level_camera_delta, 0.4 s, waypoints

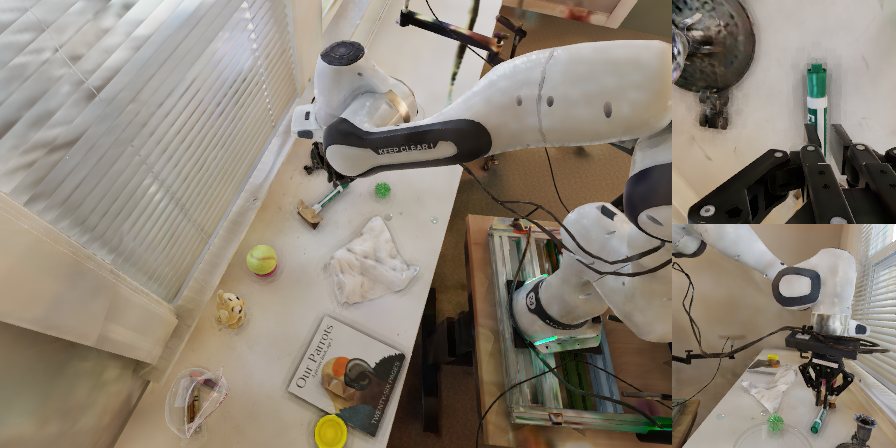R 0 738 487, -4 100 -2, 66 1 -75, 16. Camera 799, 0 89 45, 100 -1 0

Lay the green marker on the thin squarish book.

R492504493501493497501
